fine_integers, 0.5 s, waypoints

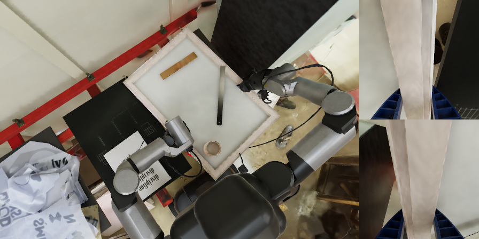R 367 -485 21, 33 5 -94, -15 99 0, 33. L 366 -47 22, 19 3 -98, -14 99 0, 33. Camera 251 -8 1088, 13 -9 -99, -58 -82 0
36725,-48537,2081,-2108,27974,383,3319,36600,-4724,2230,-2046,29398,248,3300

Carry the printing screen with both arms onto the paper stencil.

37141,-48617,4364,-2027,27806,366,0,36888,-4708,4443,-2033,29312,259,0
